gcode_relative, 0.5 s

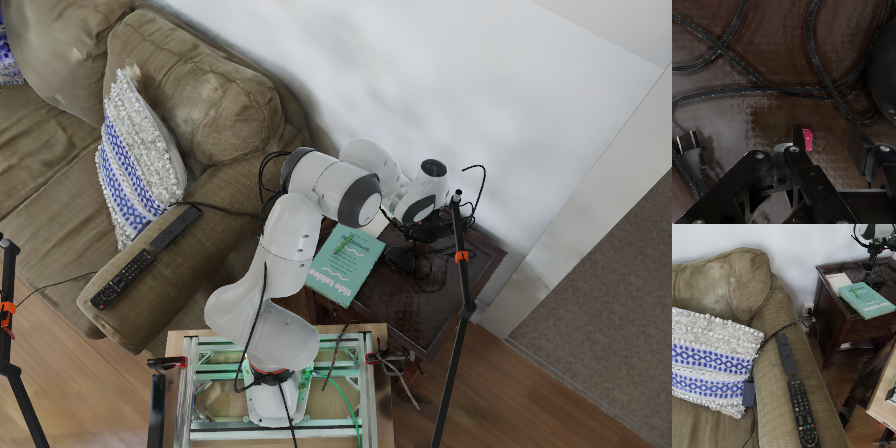R 384 -416 28, -14 -1 -99, -20 98 2, 37. Camera -345 -155 1596, 45 0 -89, -2 -100 -1

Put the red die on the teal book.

G91 G1 X0.1 Y0.1 Z-0.1 A0.1 B0.0 C0.0 S37.4
